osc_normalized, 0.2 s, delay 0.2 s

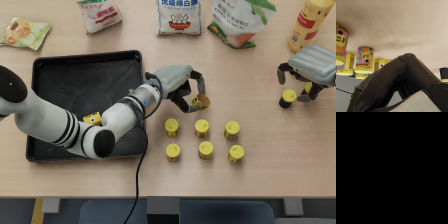R 403 -272 70, -23 36 -91, 76 65 7, 44, tips -21 90 126, -35 126 145, -32 75 86, -48 77 74, -62 75 62. L 380 -59 54, -27 -72 -64, 94 -34 0, 26, tips 2 95 119, 20 121 143, 21 76 82, 37 80 72, 54 79 61. Camera 6 -17 867, 39 3 -92, 2 -100 -3

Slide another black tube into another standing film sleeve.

[0.000, 0.000, 0.000, 0.000, 0.000, 0.000, 0.02, 0.000, 0.000, 0.000, 0.000, 0.000, 0.000, 0.000, 0.000, 0.000, 0.000, 0.000, 0.000, 0.000, 0.000, 0.000, 0.000, 0.000, 0.000, 0.000, 0.000, 0.000, 0.53, 0.000, 0.000, 0.000, 0.000, 0.000, 0.000, 0.000, 0.000, 0.000, 0.000, 0.000, 0.000, 0.000, 0.000, 0.000]
